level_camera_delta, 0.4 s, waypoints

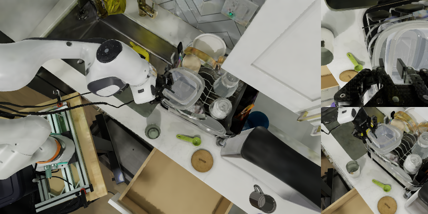R 33 747 228, 47 88 -7, 56 -24 79, 31. Camera 1171, 0 97 23, 100 0 0

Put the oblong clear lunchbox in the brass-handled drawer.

R504505503502499499501
